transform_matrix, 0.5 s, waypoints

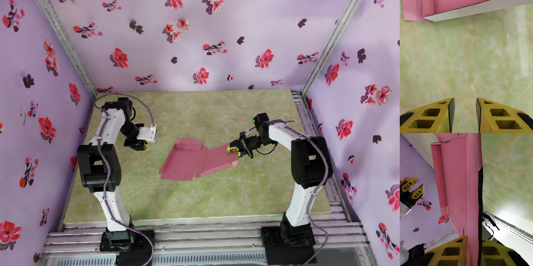R 321 -99 119, -12 89 -45, -56 -44 -71, 2. L 360 258 124, -3 -33 -94, -99 14 -2, 21. Camera -150 43 986, 55 -2 -84, -3 -100 1
right matrix: 0.821 -0.557 -0.124 0.321 -0.161 -0.435 0.886 -0.099 -0.547 -0.708 -0.447 0.119; gripper: 0.002
left matrix: -0.135 -0.990 -0.028 0.360 -0.935 0.137 -0.326 0.258 0.327 -0.017 -0.945 0.124; gripper: 0.021

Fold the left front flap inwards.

right matrix: 0.492 -0.825 -0.279 0.313 -0.108 -0.375 0.921 -0.099 -0.864 -0.423 -0.274 0.126; gripper: 0.000
left matrix: -0.137 -0.990 -0.034 0.359 -0.932 0.140 -0.335 0.256 0.337 -0.014 -0.942 0.124; gripper: 0.022
